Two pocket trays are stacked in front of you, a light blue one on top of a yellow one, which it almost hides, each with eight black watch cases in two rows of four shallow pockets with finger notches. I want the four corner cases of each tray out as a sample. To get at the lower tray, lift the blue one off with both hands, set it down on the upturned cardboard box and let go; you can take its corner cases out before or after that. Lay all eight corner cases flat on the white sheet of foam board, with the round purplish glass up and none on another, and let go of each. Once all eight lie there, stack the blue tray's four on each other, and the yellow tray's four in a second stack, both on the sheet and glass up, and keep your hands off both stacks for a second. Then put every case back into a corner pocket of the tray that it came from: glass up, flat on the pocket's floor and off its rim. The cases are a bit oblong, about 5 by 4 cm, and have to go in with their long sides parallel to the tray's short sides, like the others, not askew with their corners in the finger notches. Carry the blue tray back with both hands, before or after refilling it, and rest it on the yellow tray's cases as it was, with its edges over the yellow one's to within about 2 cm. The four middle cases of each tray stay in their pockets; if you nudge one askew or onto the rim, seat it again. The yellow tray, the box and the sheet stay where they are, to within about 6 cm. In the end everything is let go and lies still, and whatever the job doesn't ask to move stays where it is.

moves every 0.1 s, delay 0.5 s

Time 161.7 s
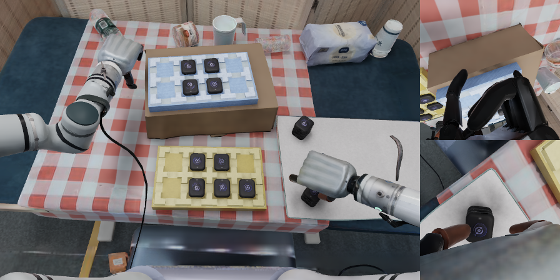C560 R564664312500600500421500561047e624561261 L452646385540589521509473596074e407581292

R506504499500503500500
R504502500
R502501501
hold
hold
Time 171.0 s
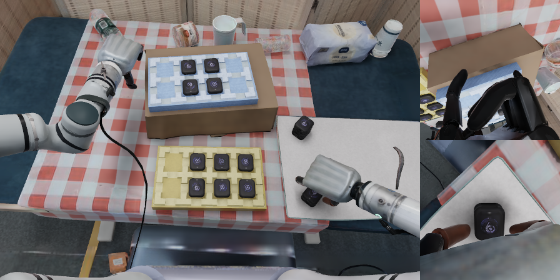C560 R569670312500600500427500568047e624567257 L452646385540589521509473596074e407581292

R499504500500500500470
R500502500500500500470
R500500501500500500485
R500500500500500499485
R500500500500499499486
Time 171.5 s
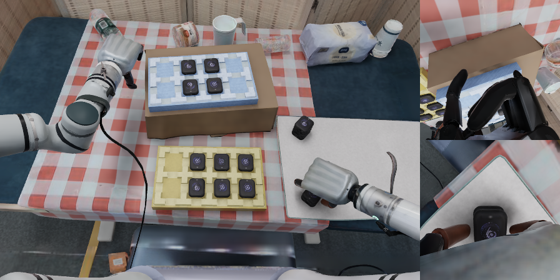C560 R569674312500600500426500568047e623570258 L452646385540589521509473596074e407581292

hold
hold
hold
hold
R497495500
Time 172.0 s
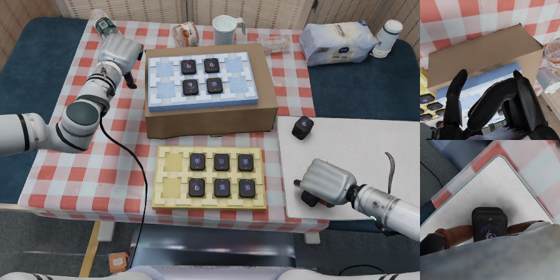C560 R568674312500600500426500568039e623570258 L452646385540589521509473596074e407581292

R494490500500499500490
R483486500500497501490
R475486500500494501490
R467486501500493501490
R467488501500492500490
R463489499499493502490
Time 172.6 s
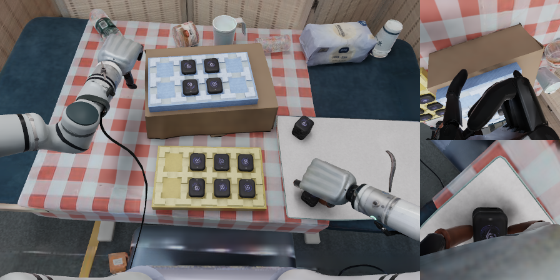C560 R568673312501600500426501567039e623570259 L452646385540589521509473596074e407581292

R463490500500492501490
R463491499499492502490
R462492499499493502490
R463493499500493501490
R460493496497494503490
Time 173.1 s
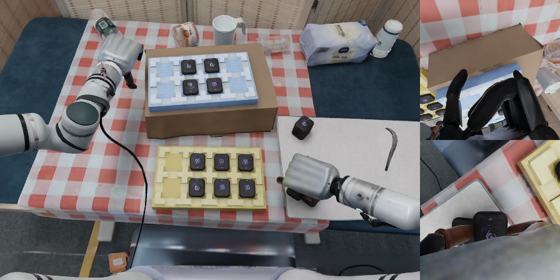C560 R555667313501600500419501558039e623569261 L452646385540589521509473596074e407581292

R463494498498492501490
R463495498499492501490
R463496498500492501490
R464497498499492501490
R465498499499492500490
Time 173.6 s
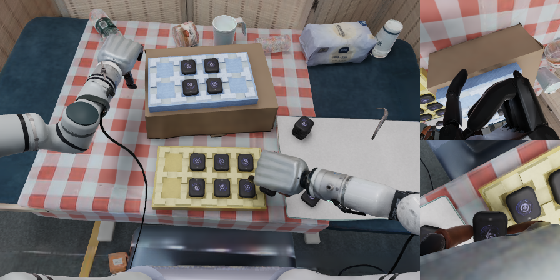C560 R537664313501600501411500546039e619573269 L452646385540589521509473596074e407581292

R465498500500492500490e468496531
R464499499500492500490
R464500500501492500490
R464501499500492500490
R464502499500491500490
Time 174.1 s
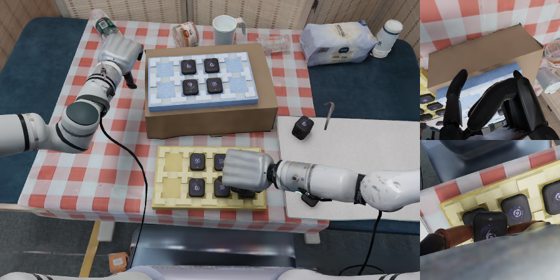C560 R519661314500600500405500533039e608572288 L452646385540589521509473596074e407581292

R464503500500491501490
R464504499500492501490
R466506499500492500490e472509508
R470507499500493500490
R479505500501495500490
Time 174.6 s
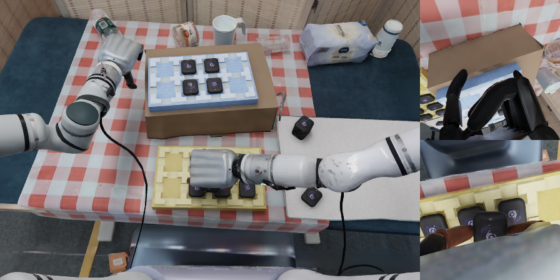C560 R501662314500600500402500518039e593571301 L452646385540589521509473596074e407581292

R484507499500497500490
R486509499500497500490
R488508499499497501490
R490506499
R493505500500499500490
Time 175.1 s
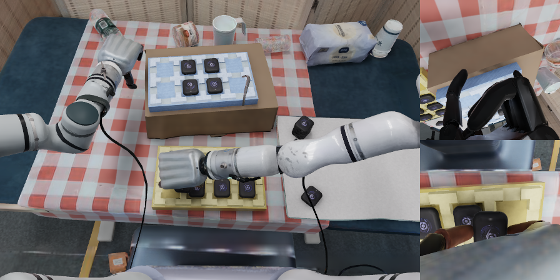C560 R486665315500600500400500505039e581576305 L452646385540589521509473596074e407581292

R495505500
R496506500
R497507500
R497507499
R498505500
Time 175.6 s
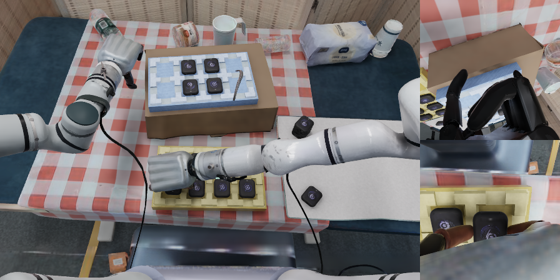C560 R480668315500600499400500501039e578583304 L452646385540589521509473596074e407581292

R499502500
hold
hold
hold
R499499500500499501520
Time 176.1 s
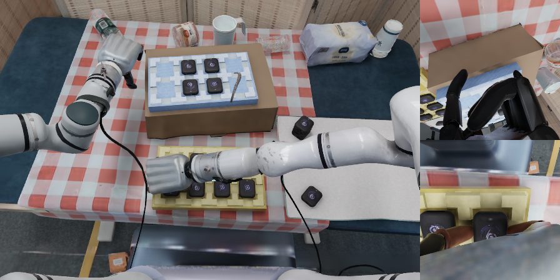C560 R479672315500600500400500500039e576586302 L452646385540589521509473596074e407581292

R499499500500499500520
R500499500500500500509
R500498500
R501493499
R502487499
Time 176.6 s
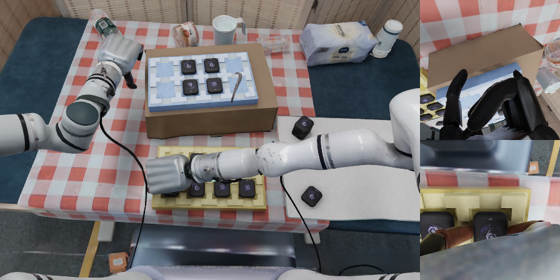C560 R478672315500600500400500500039e576587302 L452646385540589521509473596074e407581292

R510481500500502500500
R517478500500504500500
R526482500500505500500
R530486499500506500500
R534492499500508499500e522481497
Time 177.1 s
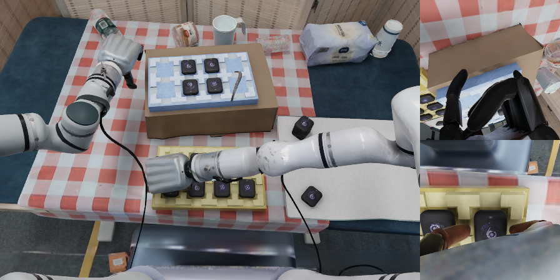C560 R478670315500600500400500500047e577585303 L452646385540589521509473596074e407581292

R534494499500508500500
R535497499499508500500
R535498500500508500500e526493489
R534499499500507500500
R534501499500507500500
